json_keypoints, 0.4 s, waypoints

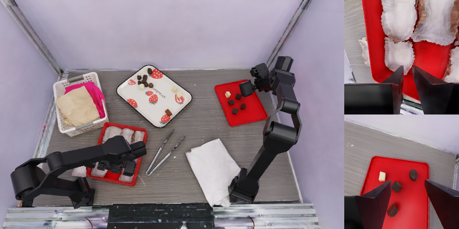R 473 -423 132, 60 20 -78, 36 -93 4, 50. L 108 218 67, 6 45 -89, -12 -88 -46, 14. Camera -115 -48 920, 48 0 -88, -1 -100 0
{"right": {"points": [401.4, -446.5, 225.5, 460.3, -390.4, 130.6, 485.7, -455.6, 133.6]}, "left": {"points": [100.9, 163.8, 173.9, 105.8, 203.3, 59.5, 110.0, 232.9, 74.8]}}

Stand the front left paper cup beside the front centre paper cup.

{"right": {"points": [401.4, -446.6, 225.4, 460.4, -390.6, 130.6, 485.7, -455.5, 133.6]}, "left": {"points": [100.6, 179.7, 136.3, 106.2, 219.3, 21.9, 111.4, 249.7, 37.9]}}
